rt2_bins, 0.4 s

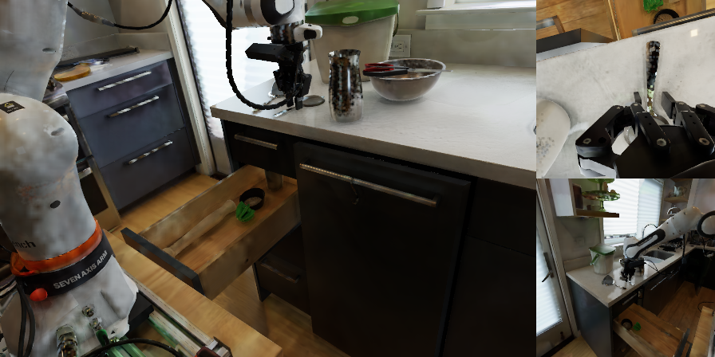R 673 50 16, 0 0 -100, 22 98 0, 35. Camera -87 -564 360, 61 61 -51, 65 -75 -13

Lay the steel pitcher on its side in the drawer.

0 126 127 142 128 128 120 127
